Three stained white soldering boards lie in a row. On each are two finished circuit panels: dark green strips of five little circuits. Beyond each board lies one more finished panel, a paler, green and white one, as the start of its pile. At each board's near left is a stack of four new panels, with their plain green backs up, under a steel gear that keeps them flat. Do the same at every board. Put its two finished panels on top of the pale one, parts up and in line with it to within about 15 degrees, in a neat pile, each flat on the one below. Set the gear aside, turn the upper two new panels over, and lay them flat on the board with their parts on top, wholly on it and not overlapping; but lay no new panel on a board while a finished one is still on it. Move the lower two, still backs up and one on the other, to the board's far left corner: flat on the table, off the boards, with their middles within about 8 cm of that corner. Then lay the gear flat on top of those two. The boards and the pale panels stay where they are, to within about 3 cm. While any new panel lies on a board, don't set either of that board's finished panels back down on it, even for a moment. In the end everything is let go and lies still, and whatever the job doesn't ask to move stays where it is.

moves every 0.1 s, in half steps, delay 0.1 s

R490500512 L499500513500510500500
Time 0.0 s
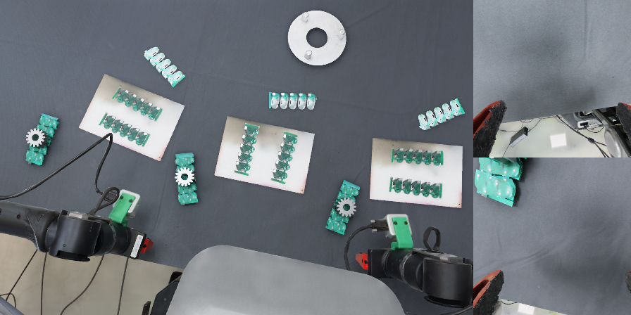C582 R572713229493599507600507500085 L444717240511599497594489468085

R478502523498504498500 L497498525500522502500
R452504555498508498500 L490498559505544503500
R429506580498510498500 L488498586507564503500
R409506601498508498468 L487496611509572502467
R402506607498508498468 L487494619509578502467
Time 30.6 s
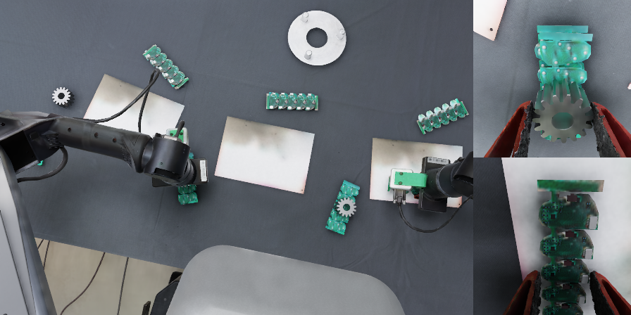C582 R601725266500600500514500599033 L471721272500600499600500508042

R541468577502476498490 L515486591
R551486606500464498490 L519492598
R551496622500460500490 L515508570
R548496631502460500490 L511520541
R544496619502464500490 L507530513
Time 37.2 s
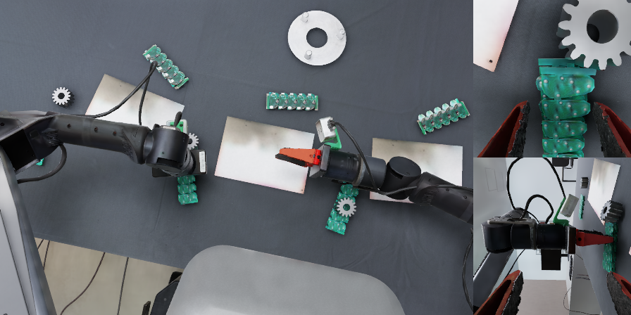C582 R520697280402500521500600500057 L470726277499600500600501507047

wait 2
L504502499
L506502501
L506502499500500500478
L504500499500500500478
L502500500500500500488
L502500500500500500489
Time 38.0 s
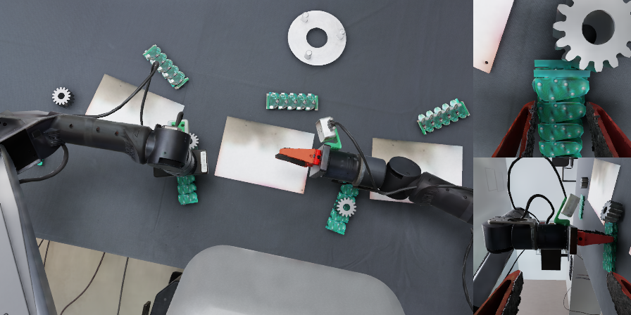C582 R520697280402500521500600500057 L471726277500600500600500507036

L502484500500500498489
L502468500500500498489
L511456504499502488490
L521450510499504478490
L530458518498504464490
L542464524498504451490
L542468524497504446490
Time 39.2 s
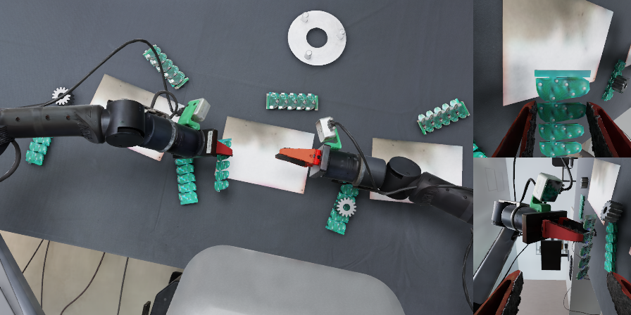C582 R520697280402500521500600500057 L494708284569572491572431496036

L549478520490504445490
L551478520488504445490
L557478519488504443490
L561476518488504441490
L559478516486504446490
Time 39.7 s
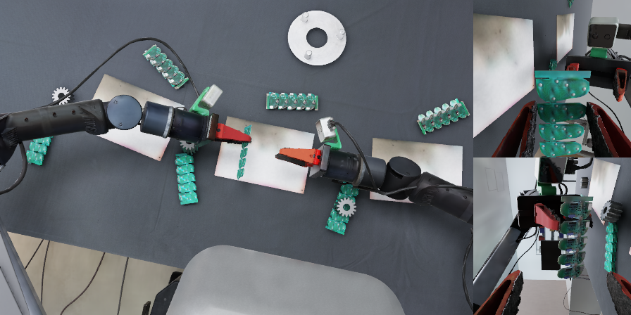C582 R520697280402500521500600500057 L505701289594531484530405495036

L556478513487506450490
L540488506489504470490
L526494499495502485490
L512496498496502493490
hold
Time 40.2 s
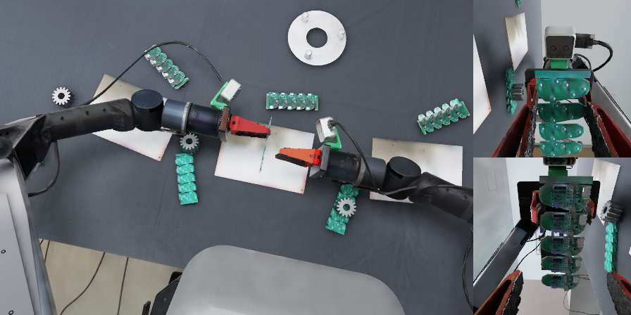C582 R520697280402500521500600500057 L515698291598501480501400499036

hold
hold
hold
hold
hold
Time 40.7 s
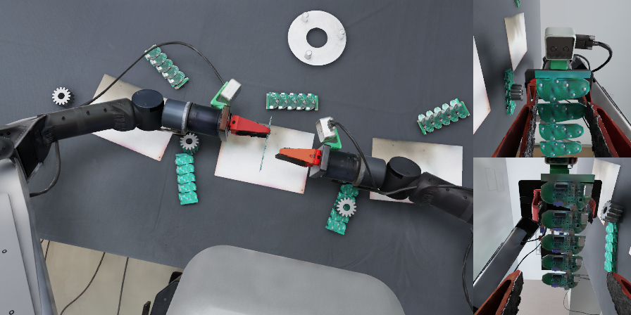C582 R520697280402500521500600500057 L515698291598501480501400500036

hold
R495498497498500498500
R488498492497500497500
R473498498
R460500504500502498500
R460500506
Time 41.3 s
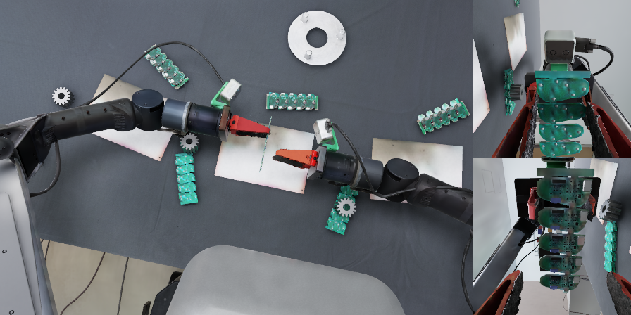C582 R518697280403502522502600499057 L515698291598500480500400500036

R464496502
R480498502500498500468
R492500502500500500468
R497500503500500500481
R498500502500500500490
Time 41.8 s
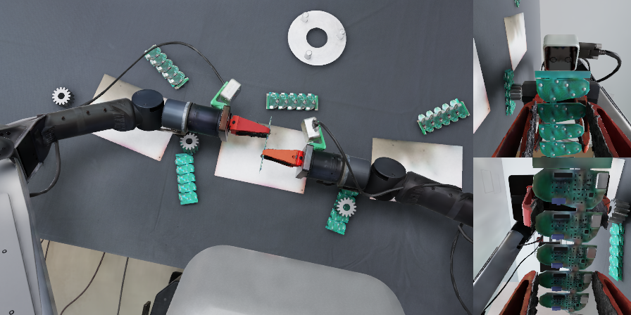C582 R512697280402502522502600498036 L515698291598501480500400500036

R498500502500500500490
R498500502500500500490
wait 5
L500498500502500500519
L500498500502500500519
L500500500500500502512
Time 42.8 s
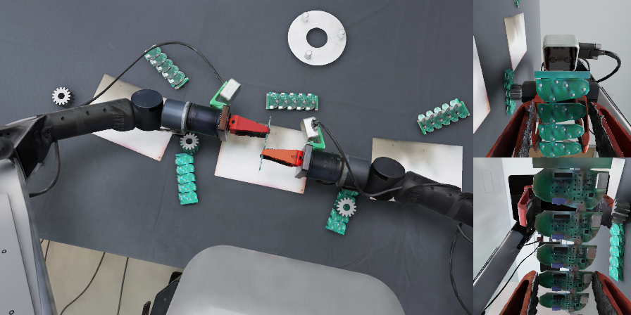C582 R512697280402502521502600498036 L515698291598500480500400500046

hold
hold
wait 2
R502500500 L494500501
R504500499 L488502502
R518506496498500488490 L467508499501498516500
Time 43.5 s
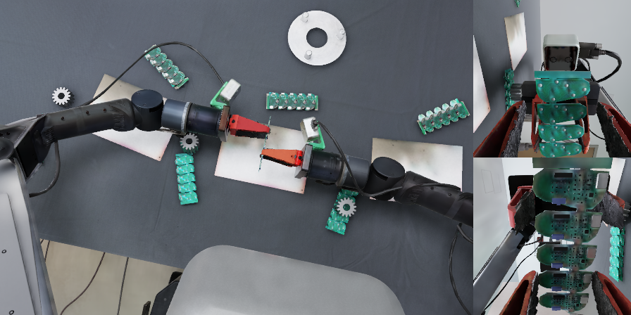C582 R512697280402502521502600498036 L514698291598501480501400500053

R531514491495500477490 L446516497503494532500
R531522491496498460490 L427524493507490554500
R522518499498500464490 L446516497506492540500
R516522501498498453490 L445510493513494542500
R511514502500500463490 L464516495505496534500
